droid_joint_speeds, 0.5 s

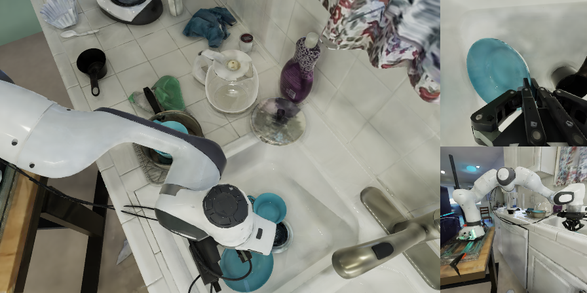R joints -9 58 -12 -65 14 128 -45, 763 -220 125, 10 -2 -100, -40 92 -6, 3. Camera 713 -328 896, 3 45 -89, 100 -6 0

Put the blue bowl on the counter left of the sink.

[0.24, -0.80, -0.01, -0.94, -0.13, 0.37, -0.19, 1.00]
